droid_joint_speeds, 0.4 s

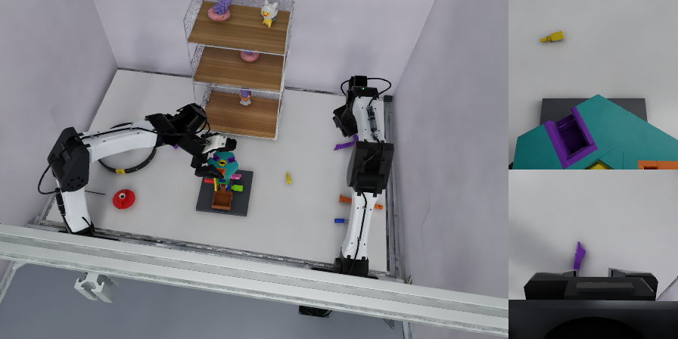R joints 3 127 119 -65 -5 55, 495 -357 123, 26 9 -96, 75 61 26, 35. L joints -46 104 84 -34 30 32, 266 10 171, 1 -69 -72, -100 -1 0, 87. Camera -390 -180 1202, 53 7 -84, 15 -99 1

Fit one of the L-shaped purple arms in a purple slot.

[-0.09, 0.27, 0.19, 0.03, 0.00, 0.17, 0.66, 0.00, 0.00, 0.00, 0.00, 0.00, 0.00, 0.53]
